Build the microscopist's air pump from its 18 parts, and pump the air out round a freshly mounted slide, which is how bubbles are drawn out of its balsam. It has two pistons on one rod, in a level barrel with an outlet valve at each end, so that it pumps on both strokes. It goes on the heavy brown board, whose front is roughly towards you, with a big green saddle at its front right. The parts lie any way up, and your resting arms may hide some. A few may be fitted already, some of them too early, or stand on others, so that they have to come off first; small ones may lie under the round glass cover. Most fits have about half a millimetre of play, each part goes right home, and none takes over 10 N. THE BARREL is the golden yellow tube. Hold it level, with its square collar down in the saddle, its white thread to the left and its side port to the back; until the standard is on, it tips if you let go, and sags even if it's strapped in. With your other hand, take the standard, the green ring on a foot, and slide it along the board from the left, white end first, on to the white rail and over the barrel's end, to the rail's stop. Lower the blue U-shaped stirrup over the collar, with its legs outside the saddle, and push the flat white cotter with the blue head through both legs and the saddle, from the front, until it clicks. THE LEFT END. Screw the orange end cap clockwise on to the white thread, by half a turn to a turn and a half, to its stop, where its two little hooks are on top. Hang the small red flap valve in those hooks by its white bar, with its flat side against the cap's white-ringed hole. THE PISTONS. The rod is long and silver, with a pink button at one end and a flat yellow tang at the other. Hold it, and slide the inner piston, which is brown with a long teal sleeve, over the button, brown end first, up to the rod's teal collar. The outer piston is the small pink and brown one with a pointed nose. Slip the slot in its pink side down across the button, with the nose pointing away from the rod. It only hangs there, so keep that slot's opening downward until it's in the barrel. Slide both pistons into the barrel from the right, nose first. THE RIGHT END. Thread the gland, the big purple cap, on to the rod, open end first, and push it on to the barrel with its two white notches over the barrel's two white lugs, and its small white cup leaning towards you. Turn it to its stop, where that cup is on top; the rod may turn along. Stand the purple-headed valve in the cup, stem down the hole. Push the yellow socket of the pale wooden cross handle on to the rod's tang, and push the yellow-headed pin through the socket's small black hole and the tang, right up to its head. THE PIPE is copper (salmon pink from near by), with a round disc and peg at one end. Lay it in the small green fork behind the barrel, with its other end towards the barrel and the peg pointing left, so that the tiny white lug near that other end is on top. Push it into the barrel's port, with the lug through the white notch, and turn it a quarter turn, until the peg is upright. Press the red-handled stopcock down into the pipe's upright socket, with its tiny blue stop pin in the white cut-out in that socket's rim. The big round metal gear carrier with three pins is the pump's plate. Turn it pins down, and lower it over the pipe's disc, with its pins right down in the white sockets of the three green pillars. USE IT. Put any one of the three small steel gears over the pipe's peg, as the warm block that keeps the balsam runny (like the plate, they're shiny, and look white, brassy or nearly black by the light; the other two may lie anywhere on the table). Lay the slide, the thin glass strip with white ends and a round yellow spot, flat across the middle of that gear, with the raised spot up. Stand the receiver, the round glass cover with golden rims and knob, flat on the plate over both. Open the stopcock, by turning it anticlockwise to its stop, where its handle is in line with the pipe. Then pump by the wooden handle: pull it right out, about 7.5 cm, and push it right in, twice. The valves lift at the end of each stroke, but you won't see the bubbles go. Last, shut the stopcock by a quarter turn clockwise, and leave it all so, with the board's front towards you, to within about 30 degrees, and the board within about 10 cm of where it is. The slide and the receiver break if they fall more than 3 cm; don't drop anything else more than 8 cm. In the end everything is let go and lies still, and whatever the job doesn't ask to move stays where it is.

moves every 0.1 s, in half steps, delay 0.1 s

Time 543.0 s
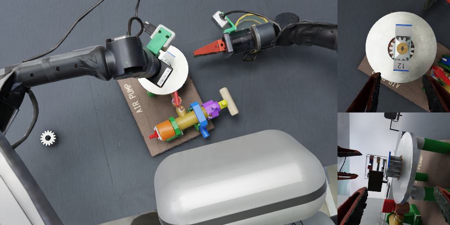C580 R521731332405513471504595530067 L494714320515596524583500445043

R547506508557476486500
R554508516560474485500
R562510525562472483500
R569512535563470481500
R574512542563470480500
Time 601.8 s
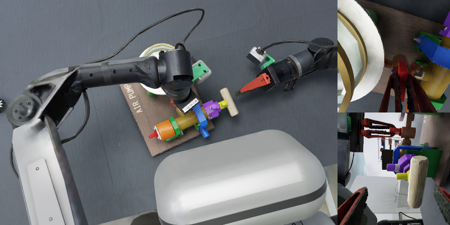C580 R548734309410501456499600506067 L508732305504600500562497421007

L499498504501518502494
L499498502502516501494
L498498501502514501494
L497498503502514501494
L499498504501516502494
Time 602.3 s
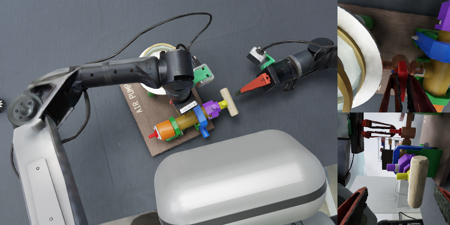C580 R548734309410501456499600506067 L508732305504600500550498414007

L499498504501516502494
L497498503500516500494
L498498501500516500494
L497498503501514502494
L500500500500500500494
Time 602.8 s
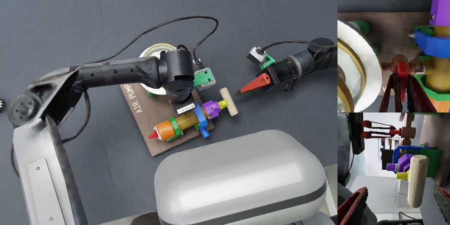C580 R548734309410501456499600506067 L508732305503600499539498408007

L500500500500500500494
hold
hold
L498500499500502500515
L498500499500502500515
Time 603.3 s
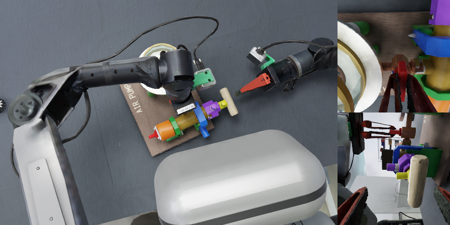C580 R548734309410501456499600506067 L508732305503600499539498408010

L500500500500502500511
hold
hold
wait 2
L498474499
L498448501
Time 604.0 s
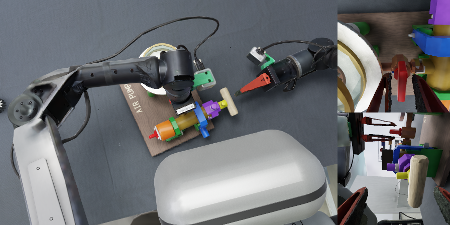C580 R548734309410501456499600506067 L509732304504600498538496408021

L497418505
L495400511
L494432513506498502500
L496468514506498502500
L498492506
